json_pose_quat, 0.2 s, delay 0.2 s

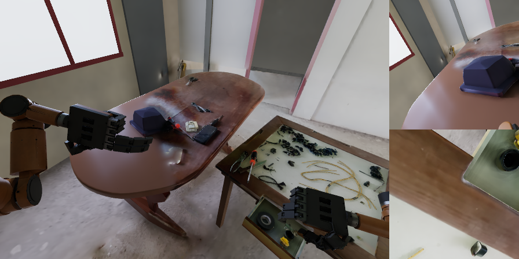R 404 -398 39, 9 7 -99, -82 -56 -11, 40, tips -94 -76 147, -107 -127 148, -71 -131 148, -37 -90 42, -19 -109 35. L 630 314 305, 85 0 -53, 16 -95 27, 151, tips -94 46 167, -183 208 115, -160 232 110, -37 91 42, -19 109 35. Base. Camera 91 -2 739, 80 0 -60, 2 -100 1
{"right": {"position": [0.404, -0.398, 0.039], "rotation": [0.049, -0.883, 0.466, -0.024], "gripper": 0.040, "thumb": [-0.094, -0.076, 0.147], "index": [-0.107, -0.127, 0.148], "middle": [-0.071, -0.131, 0.148], "ring": [-0.037, -0.090, 0.042], "little": [-0.019, -0.109, 0.035]}, "left": {"position": [0.630, 0.314, 0.305], "rotation": [0.079, 0.863, 0.138, 0.479], "gripper": 0.151, "thumb": [-0.094, 0.046, 0.167], "index": [-0.183, 0.208, 0.115], "middle": [-0.160, 0.232, 0.110], "ring": [-0.037, 0.091, 0.042], "little": [-0.019, 0.109, 0.035]}, "base": [0.000, 0.000, 0.000]}

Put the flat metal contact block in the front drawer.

{"right": {"position": [0.403, -0.346, 0.048], "rotation": [0.054, -0.898, 0.437, -0.028], "gripper": 0.039, "ring": [-0.038, -0.091, 0.042]}, "left": {"rotation": [0.079, 0.863, 0.139, 0.479], "index": [-0.183, 0.207, 0.115]}, "base": [0.000, 0.000, 0.005]}
